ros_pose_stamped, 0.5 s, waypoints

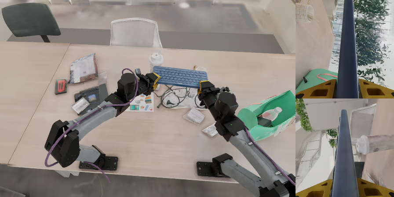R 329 -190 307, 96 27 -12, -13 2 -99, 16. L 348 20 311, 65 -75 -13, 16 -3 99, 16. Camera -139 36 912, 53 3 -85, 6 -100 0
right_pose: {position: {x: 0.3286, y: -0.1904, z: 0.3070}, orientation: {x: -0.585, y: 0.467, z: -0.386, w: 0.540}}
right_gripper: {position: 0.0160}
left_pose: {position: {x: 0.3479, y: 0.0203, z: 0.3106}, orientation: {x: 0.690, y: 0.299, z: 0.199, w: 0.629}}
left_gripper: {position: 0.0159}

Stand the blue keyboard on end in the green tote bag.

right_pose: {position: {x: 0.3279, y: -0.1902, z: 0.3089}, orientation: {x: -0.581, y: 0.467, z: -0.381, w: 0.547}}
right_gripper: {position: 0.0000}
left_pose: {position: {x: 0.3469, y: 0.0204, z: 0.3127}, orientation: {x: 0.689, y: 0.297, z: 0.200, w: 0.630}}
left_gripper: {position: 0.0663}
